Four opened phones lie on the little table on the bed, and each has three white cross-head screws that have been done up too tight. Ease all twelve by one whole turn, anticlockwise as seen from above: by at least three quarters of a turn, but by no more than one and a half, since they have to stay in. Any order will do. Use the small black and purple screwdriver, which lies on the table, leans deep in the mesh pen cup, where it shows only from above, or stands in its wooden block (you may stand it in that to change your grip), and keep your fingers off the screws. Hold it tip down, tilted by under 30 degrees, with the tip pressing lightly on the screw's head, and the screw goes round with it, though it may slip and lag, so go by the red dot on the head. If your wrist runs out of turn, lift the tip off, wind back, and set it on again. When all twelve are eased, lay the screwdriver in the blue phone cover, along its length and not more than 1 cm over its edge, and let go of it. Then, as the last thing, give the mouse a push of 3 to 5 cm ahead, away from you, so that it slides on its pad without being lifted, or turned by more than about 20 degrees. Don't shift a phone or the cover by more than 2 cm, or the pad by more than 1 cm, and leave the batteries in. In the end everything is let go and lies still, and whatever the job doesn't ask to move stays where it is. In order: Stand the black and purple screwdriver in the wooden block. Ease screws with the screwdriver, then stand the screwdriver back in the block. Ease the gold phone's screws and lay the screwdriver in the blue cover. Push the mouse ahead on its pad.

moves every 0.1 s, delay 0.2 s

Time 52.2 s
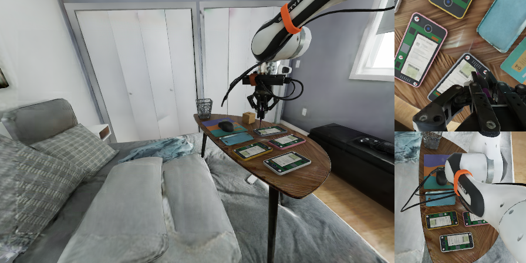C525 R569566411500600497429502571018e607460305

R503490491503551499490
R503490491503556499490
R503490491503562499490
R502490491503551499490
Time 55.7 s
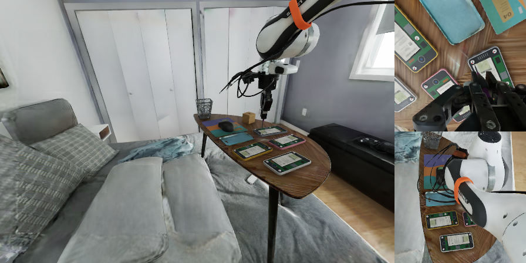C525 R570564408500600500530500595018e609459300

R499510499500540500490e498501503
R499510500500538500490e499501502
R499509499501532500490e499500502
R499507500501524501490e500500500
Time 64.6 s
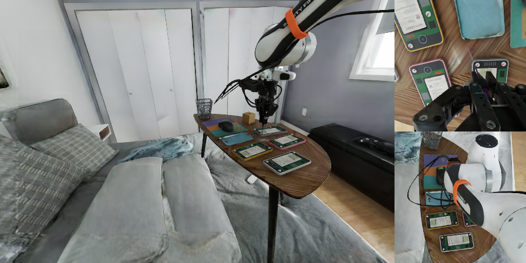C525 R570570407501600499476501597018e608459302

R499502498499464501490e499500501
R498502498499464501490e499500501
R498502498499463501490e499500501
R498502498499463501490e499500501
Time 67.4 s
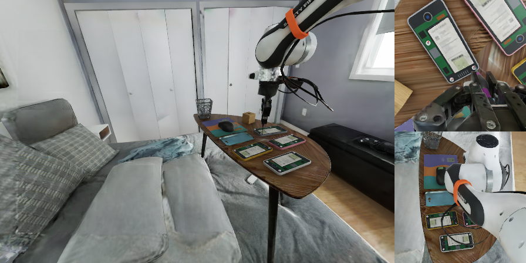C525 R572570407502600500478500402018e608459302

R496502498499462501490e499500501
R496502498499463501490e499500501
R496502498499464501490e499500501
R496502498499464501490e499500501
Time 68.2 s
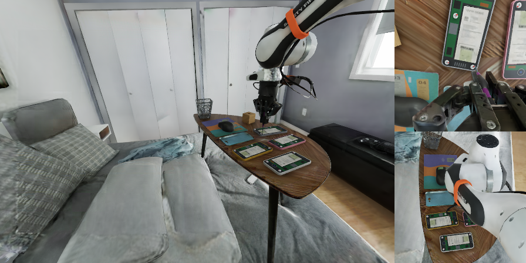C525 R572570408502600500546499411018e608459302

R495502498499468501490e499500501
R495502498499469501490e499500501
R495502498499470501490e499500501
R495502498499471501490e499500501
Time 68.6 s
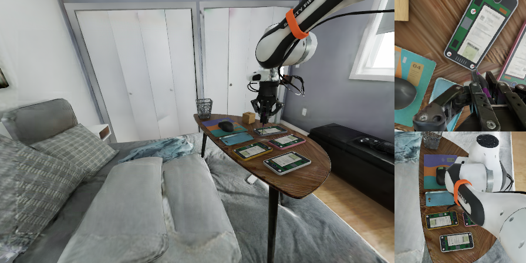C525 R572570408501600500571499430018e608459302

R495502498499472501490e499500501
R495502498499473501490e499500501
R495502498499474501490e499500501
R495502498499475501490e499500501
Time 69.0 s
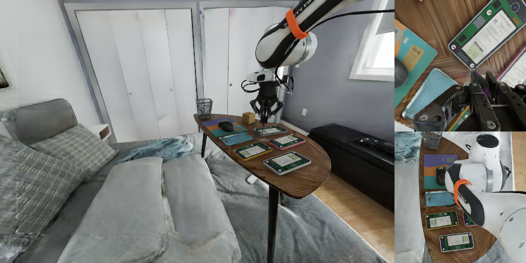C525 R572570408501600500587499451018e608459302

R495502498499476501490e499500501
R495502498499478501490e499500501
R495502498499479501490e499500501
R495502498499480501490e499500501
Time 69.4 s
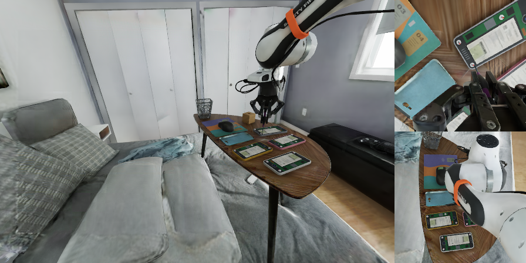C525 R572570408501600500596499472018e608459302

R495502498499482501490e499500501
R495502498499483501490e499500501
R495502498499485501490e499500501
R495502498499486501490e499500501
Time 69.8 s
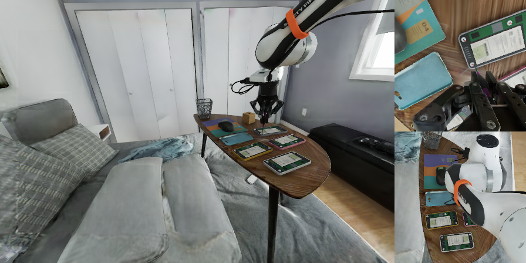C525 R571570408501600500599499489018e608459302

R495502498499488501490e499500501
R495502498499489501490e499500501
R495502498499491501490e499500501
R495502498499492501490e499500501
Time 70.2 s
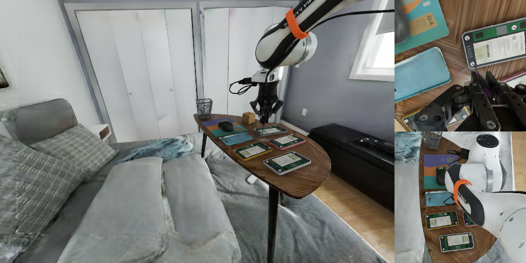C525 R571570408501600500600499500018e608459302

R495502498499494501490e499500501
R495502498499496501490e499500501
R495502498499497501490
R495502498499497501490
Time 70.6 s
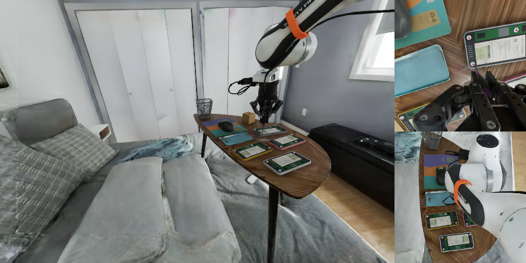C525 R571570408501600500600499504018e608460302

R495502498499497501490
R495502498499497501490
R495502498
R495502498
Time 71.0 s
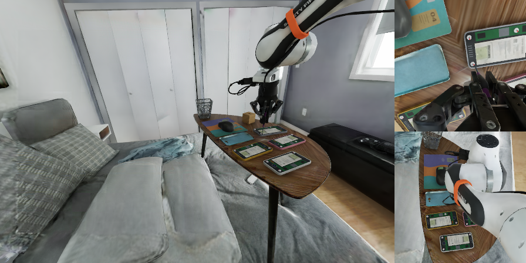C525 R571570408501600500600499505018e608459302

R495502498
R495502498
R495490498
R495478498
R495473498
R495468498
R496471497499522501490
R497476496499546501490
R497481495499563501490
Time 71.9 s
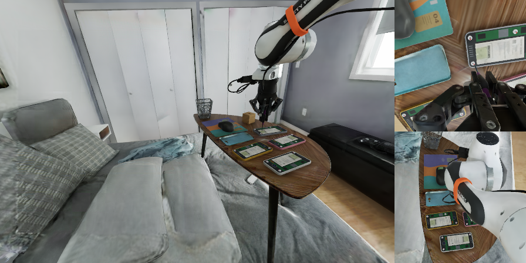C525 R571566409501600501600499502018e608459302

R497484495499551501490
R496485495499556502490
R496485495499561502490
R496485495499550502490
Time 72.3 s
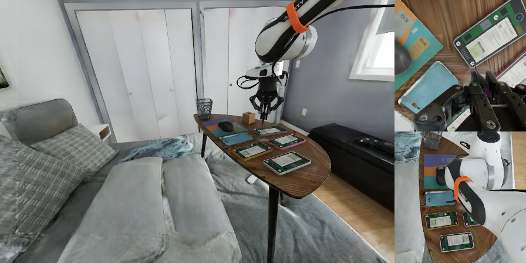C525 R571565409501600501586499449018e609459302

R495485496500555502490
R495486496500560502490
R494486496500549502490
R494486497500554502490
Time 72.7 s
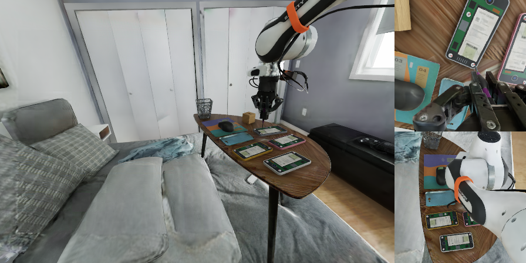C525 R571565409502600501544500410018e609459302

R495486497500560502490
R495486498500549502490
R495486498500554502490
R495487498501560502490
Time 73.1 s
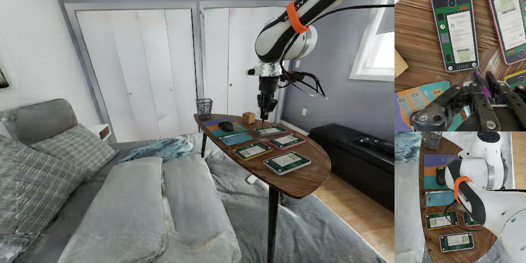C525 R571565408502600500490500400018e609459302

R494487499501549502490
R494487499501555502490
R495487499501560502490
R495487500501549502490
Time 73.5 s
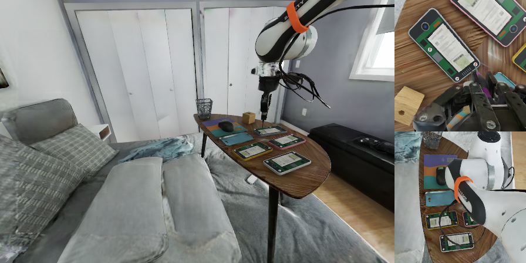C525 R571565408502600500441501419018e609459302

R495488500501554502490
R495488500501560502490
R495488500501549502490
R494488501501554502490
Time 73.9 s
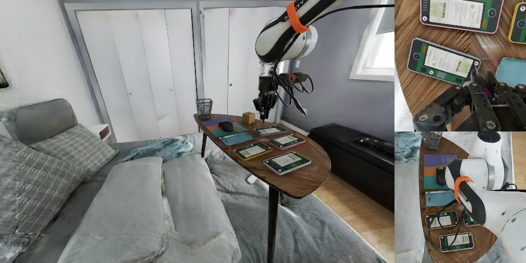C525 R572565408502600500407502464018e609459302

R495489501501559502490
R495489501501549502490
R494489501501555502490
R494490501501560502490
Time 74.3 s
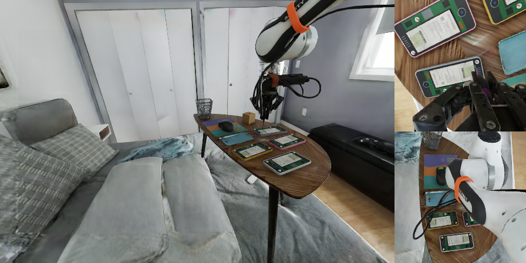C525 R572565408502600499402502518018e609459302

R494490501501549502490
R494490501501555501490
R495491501501560501490
R495491501501549501490
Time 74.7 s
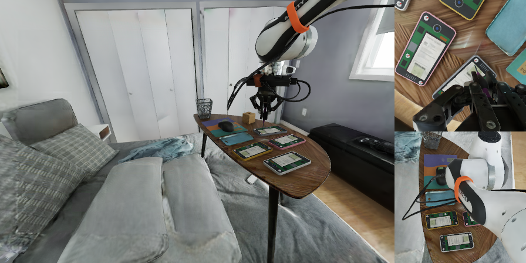C525 R571565408501600499424501566018e609459302

R495492502501555501490
R496492502501560501490
R496492502501549501490
R496493502501555501490
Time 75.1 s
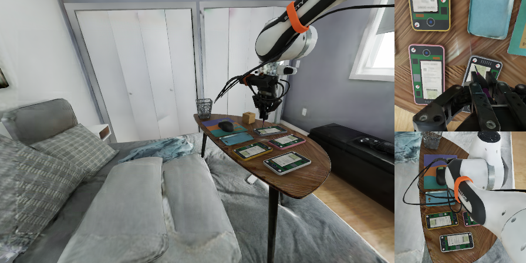C525 R571565408501600500472501596018e609459302

R496493502501539501490
R496493501501525501490
R496493501501512501490
R496492501501505501490
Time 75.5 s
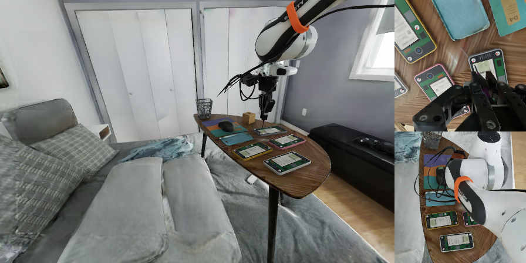C525 R571566408501600500515500599018e609459302

R496492501
R496492501
R496492501
R497493501
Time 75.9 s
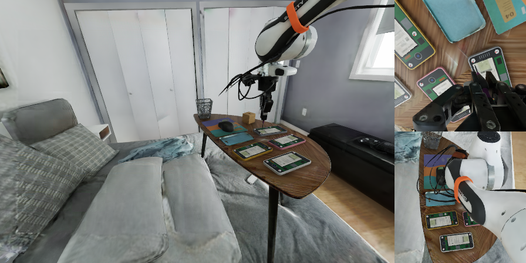C525 R571565409501600500519500598018e608459302

R498494500
R500496499
R500497498
R500499497
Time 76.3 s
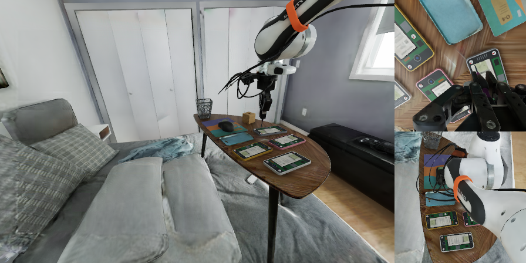C525 R570564409500600501519499598018e608459302

R500500497
R500500497
R500501497
R500501497
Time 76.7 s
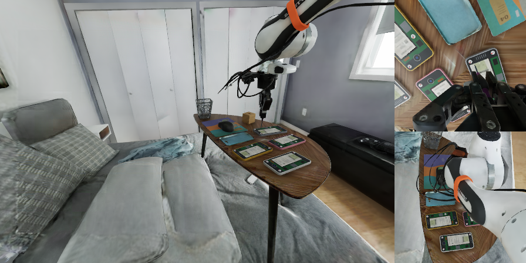C525 R570563410500600502519498598018e609459301

R500501497
R501501497
R501500498
hold
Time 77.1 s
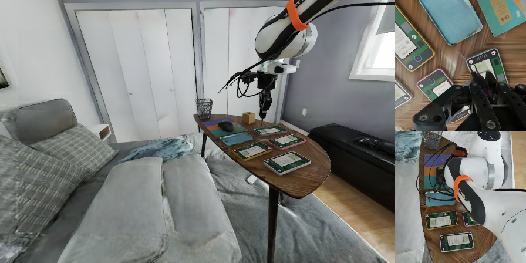C525 R570564409500600501520499598018e609459301

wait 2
R500500499500502500490e500500500
R500502499500508500490e500500501
R500504499500517500490e500500501
R500507500500527500490e500501502
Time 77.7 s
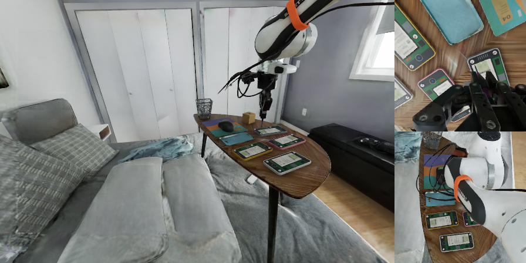C525 R570564409500600500521500598018e609459301

R500509500500534500490e499501503
R499510501500538500490e499501504
R499511502501539500490e499502505
R498511504501537500490e499502506
